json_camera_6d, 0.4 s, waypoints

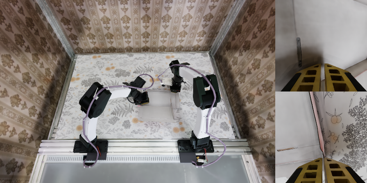R 252 -8 1053, 2 50 87, 24 -84 48, 0. L 61 73 1035, 54 40 74, 84 -30 -45, 0. Camera 946, -3 -50 -86
{"right": {"position": [0.252, -0.008, 1.053], "rotation": [-0.970, -0.197, 0.141, 0.241, -0.844, 0.479], "gripper": 0.000}, "left": {"position": [0.061, 0.073, 1.035], "rotation": [-0.043, -0.863, 0.503, 0.840, -0.303, -0.449], "gripper": 0.000}}

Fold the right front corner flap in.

{"right": {"position": [0.252, 0.002, 1.059], "rotation": [-0.925, -0.312, 0.216, 0.379, -0.800, 0.465], "gripper": 0.000}, "left": {"position": [0.051, 0.074, 1.043], "rotation": [-0.064, -0.863, 0.501, 0.863, -0.300, -0.407], "gripper": 0.000}}
